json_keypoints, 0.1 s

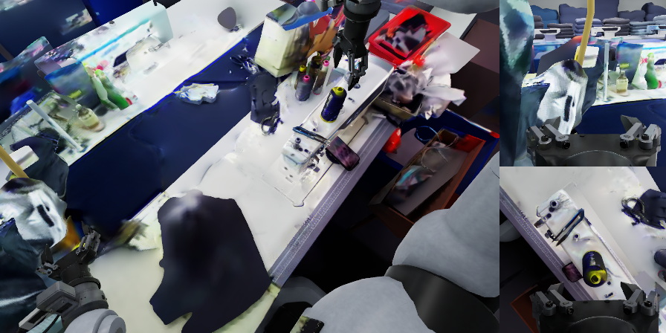R 351 -537 395, -8 -12 -99, 81 -59 1, 86. L 654 204 224, 94 -15 -30, -15 -99 0, 90. Camera 204 14 852, 31 -36 -88, -76 -65 0
{"right": {"points": [360.7, -523.0, 514.1, 308.5, -506.1, 394.9, 394.4, -568.2, 395.6]}, "left": {"points": [541.4, 222.2, 259.7, 646.0, 150.1, 223.7, 663.0, 258.6, 223.3]}}

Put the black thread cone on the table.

{"right": {"points": [356.7, -527.6, 513.9, 303.9, -511.0, 395.2, 390.0, -571.2, 394.9]}}
